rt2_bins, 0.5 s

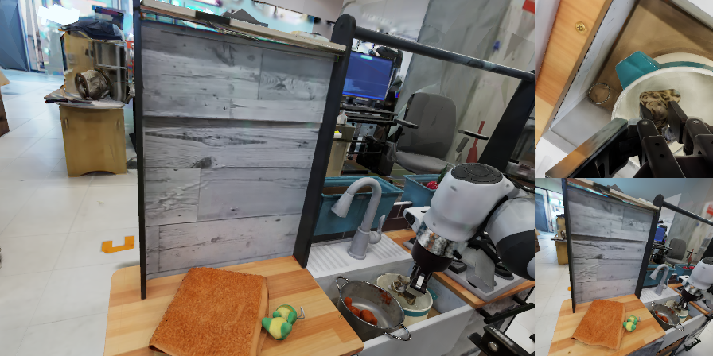R 582 -94 80, 16 -19 -97, -55 80 -25, 23. Camera 256 483 525, 84 -38 -37, -36 -92 14

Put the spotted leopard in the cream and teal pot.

0 130 127 123 128 129 128 255
